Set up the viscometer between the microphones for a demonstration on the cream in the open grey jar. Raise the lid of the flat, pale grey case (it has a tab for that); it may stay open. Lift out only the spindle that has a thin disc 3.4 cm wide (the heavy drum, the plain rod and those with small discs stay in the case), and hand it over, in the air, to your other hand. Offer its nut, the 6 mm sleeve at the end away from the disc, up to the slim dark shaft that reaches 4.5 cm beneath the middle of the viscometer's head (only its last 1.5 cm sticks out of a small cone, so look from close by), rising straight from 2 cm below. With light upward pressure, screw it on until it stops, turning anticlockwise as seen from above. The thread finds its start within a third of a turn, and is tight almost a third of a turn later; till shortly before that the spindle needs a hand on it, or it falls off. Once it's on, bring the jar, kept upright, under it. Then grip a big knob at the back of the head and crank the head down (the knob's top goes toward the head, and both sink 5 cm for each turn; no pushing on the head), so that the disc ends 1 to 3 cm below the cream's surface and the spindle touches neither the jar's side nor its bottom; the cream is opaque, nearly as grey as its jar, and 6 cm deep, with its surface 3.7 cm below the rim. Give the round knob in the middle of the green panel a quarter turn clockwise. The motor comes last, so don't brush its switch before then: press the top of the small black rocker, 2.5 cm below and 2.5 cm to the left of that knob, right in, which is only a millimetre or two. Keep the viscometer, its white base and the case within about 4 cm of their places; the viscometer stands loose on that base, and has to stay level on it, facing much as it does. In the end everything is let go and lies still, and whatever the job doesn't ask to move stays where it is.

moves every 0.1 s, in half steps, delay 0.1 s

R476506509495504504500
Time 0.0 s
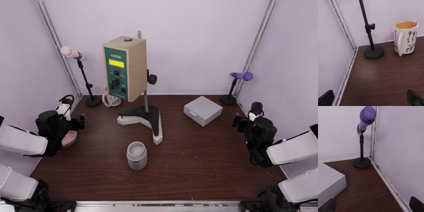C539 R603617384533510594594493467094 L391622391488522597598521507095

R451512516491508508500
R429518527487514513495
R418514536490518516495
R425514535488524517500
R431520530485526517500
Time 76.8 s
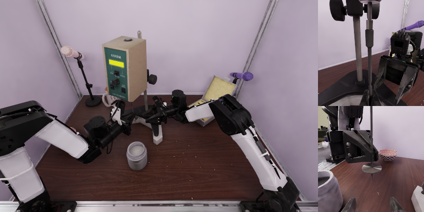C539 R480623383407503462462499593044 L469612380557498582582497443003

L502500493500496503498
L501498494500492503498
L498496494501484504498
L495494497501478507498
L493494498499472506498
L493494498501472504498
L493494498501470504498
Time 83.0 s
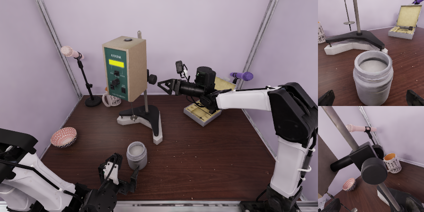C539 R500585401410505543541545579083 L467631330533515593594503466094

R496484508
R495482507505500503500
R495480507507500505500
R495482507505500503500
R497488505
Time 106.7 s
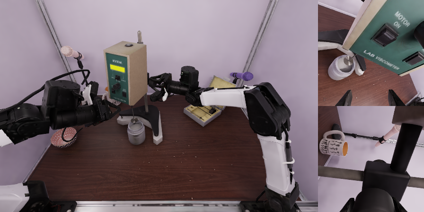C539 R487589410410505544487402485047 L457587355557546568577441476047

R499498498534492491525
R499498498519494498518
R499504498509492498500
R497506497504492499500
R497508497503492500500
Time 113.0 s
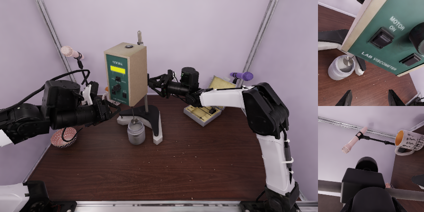C539 R487589409409505541516596524046 L458587355557546568577441476047

R501500502567500474500
R501500502567500474500
R501500502567500474500
R501500502568500476500
R501500502568500476500
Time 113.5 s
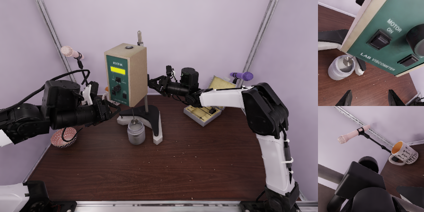C539 R487590409409506541529580553046 L458587355557546568577441476047

R501500502568500476500
R501500502568500476500
R501500502568498476500
R500500500568498476500
R502500499568498476500
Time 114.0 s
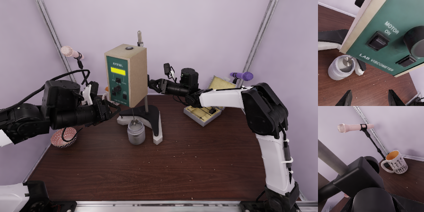C539 R487591409409506542538553576046 L458587355557546568577441476047

R502500499568498476500
R502500499568498476500
R502500499568498476500
R502500499568498476500
R502500499568498476500
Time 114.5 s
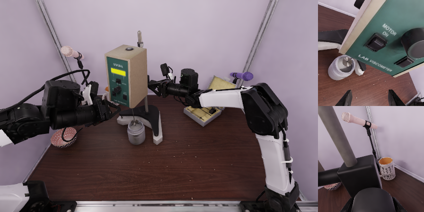C539 R487592409410506542543520588046 L458587355557546568577441476047

R502500499568496476500
R502500499568496476500
R502500499568496476500
R502500499568496476500
R500500497568496476500
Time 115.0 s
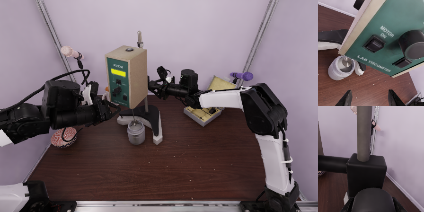C539 R487593409410506543541484590046 L458587355557546568577441476047

R500500497568496476500
R500500497568496476500
R500500497566496477500
R502500496565496476500
R502500496565496476500
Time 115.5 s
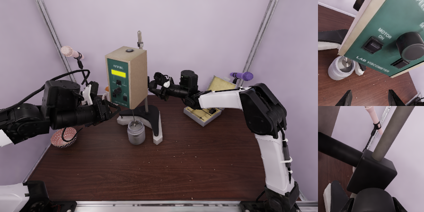C539 R487594410410505543535450579046 L458587355557546568577441476047

R502500496565496476500
R502502496565496476500
R502502496565496476500
R502502496565496476500
R502502496565496476500
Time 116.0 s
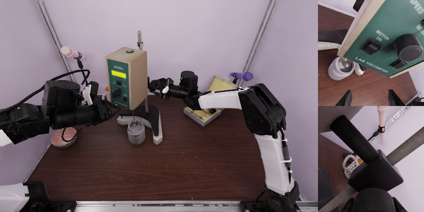C539 R487594410410505543524422558047 L457587355557546568577441476047

R502502496564496474500
R502502496564496474500
R502502496562496475500
R502502496562496475500
R502502496562496475500
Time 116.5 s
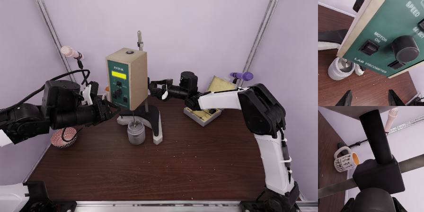C539 R487595410410504543510405530047 L457587355557546568577441476047

R502502496562496475500
R502502496564496477500
R502502496564496477500
R502502496565496476500
R502502496565496476500
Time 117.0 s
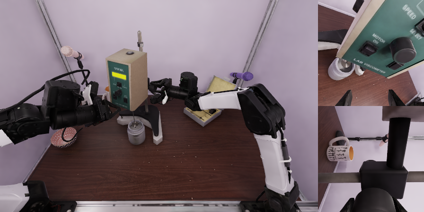C539 R487596410410504543494400498046 L457587355557546568577441476047

R502502496565496476500
R502502496549496484526
R502500496534496491526
R502500496519498495518
R503504497510498497500
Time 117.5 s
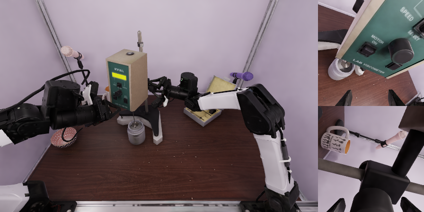C539 R487596410409503542483406471071 L457587355557546568577441476047

R503506497506498498500
R503504497
R502504499460498520500
R502502499415500541500
R500500500376500557500
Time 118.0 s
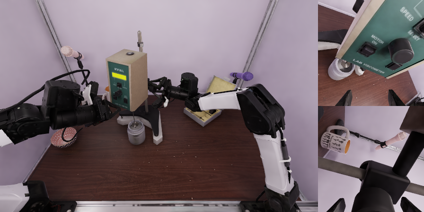C539 R487596410409503542485405473071 L457587355557546568577441476046

R500502500354500567500
R500502500342500572500
R500502500336500574500
R500502500333500574500
R500502500331500575500
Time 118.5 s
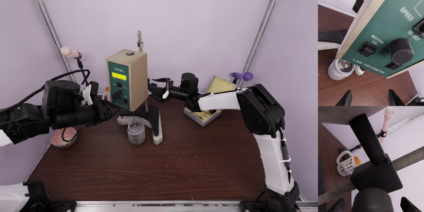C539 R487596409409502542521416550071 L457587355557546568577441476046

R500502500330500576500
R500502500330500576500
R500502500328500577500
R500502500327500576500
R500502500326500577500
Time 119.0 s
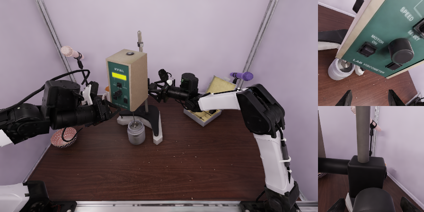C539 R487595409409503542542501591071 L457587355557546568577441476046

R500500500326500577500
R500502500326500577500
R500500500326500577500
R500502500367500559500
R500500500411500539500
